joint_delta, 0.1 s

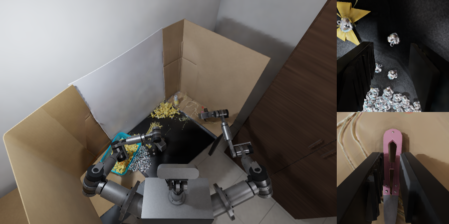R joints 158 -77 -82 -47 14 69 -2, 673 -261 29, 52 11 -84, 21 -98 1, 15. L joints 17 86 -38 -82 -54 104 -33, 365 120 46, 0 0 -100, -76 -65 0, 33. Camera -163 24 1342, 55 2 -83, 1 -100 -1

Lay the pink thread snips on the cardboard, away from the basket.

R502499500511500494499518 L494503500509500498501501
